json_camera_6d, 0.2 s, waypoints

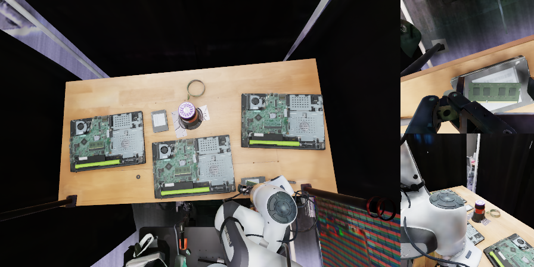R 218 232 793, 8 17 98, -96 -24 12, 79. Camera 861, -8 -17 -98
{"arm": {"position": [0.218, 0.232, 0.793], "rotation": [-0.259, 0.955, -0.146, -0.962, -0.243, 0.121], "gripper": 0.079}}

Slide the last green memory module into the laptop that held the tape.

{"arm": {"position": [0.220, 0.226, 0.804], "rotation": [-0.252, 0.958, -0.140, -0.964, -0.237, 0.119], "gripper": 0.079}}
